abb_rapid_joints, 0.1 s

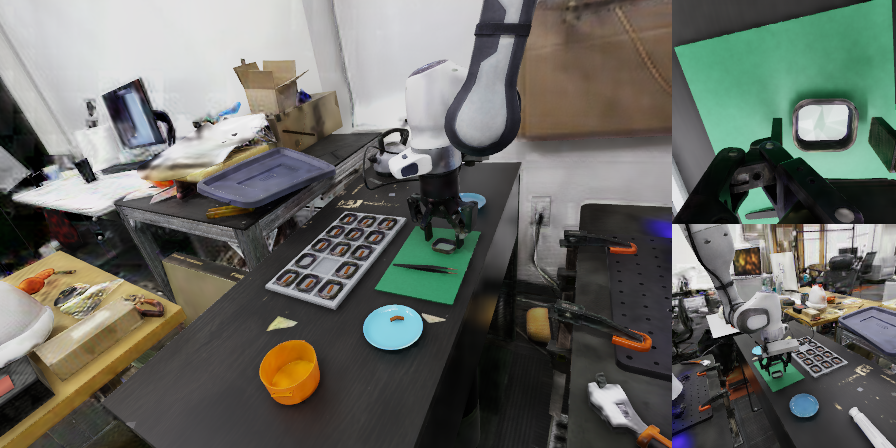R joints -31 22 15 -146 -25 166 -72, 426 -85 25, -1 0 -100, -98 21 1, 66. Camera 225 530 450, 54 -70 -47, -84 -50 -22
MoveAbsJ [-31.2,21.8,14.9,-146.4,-24.8,166.3,-72.4], vmax, fine, tool0;
g_MoveTo 66.2;

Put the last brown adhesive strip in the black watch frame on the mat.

MoveAbsJ [-31.5,21.0,15.2,-147.1,-24.5,166.3,-72.6], vmax, fine, tool0;
g_MoveTo 65.6;
